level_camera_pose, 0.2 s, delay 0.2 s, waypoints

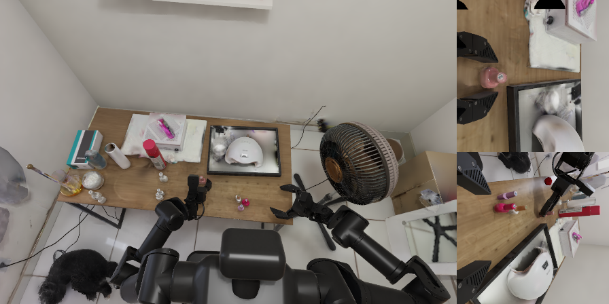R 229 1068 314, -73 55 41, 49 0 87, 108. L -117 1153 424, 5 71 70, 100 0 -7, 53. Camera 1183, 2 89 46, 100 -2 0
R557767328427555541549500587108 L471788356505571570600500493053

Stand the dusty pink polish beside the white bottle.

L471791357505571570600501493047
